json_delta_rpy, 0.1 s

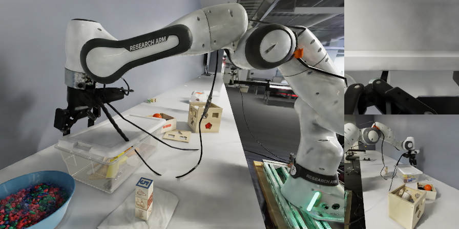R 782 196 103, 19 -3 -98, 12 99 -1, 87. Camera 365 617 354, 23 -93 -30, -96 -26 8

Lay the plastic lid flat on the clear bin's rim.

{"arm": {"position": {"x": 4.4, "y": -0.9, "z": 5.8}, "rotation": {"roll": -0.2, "pitch": -1.0, "yaw": 0.0}}}
